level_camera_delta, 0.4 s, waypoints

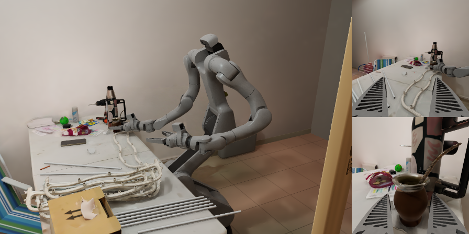R -468 891 2243, -83 21 51, 52 -1 85, 104. L -114 699 1601, -77 14 62, 62 0 78, 119. Base. Camera 941, 0 34 94, 100 0 0

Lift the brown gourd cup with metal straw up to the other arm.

R499499501500500500486 L500500500500500500500
